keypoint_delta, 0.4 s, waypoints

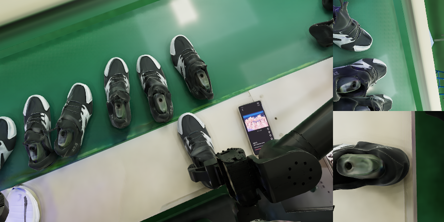R 119 839 77, -12 95 28, -93 -1 -36, 94. L -447 778 -5, -2 56 83, 100 0 2, 94. Camera 943, 0 97 25, 100 0 0

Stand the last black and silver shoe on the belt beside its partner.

R500527499502499501501501503
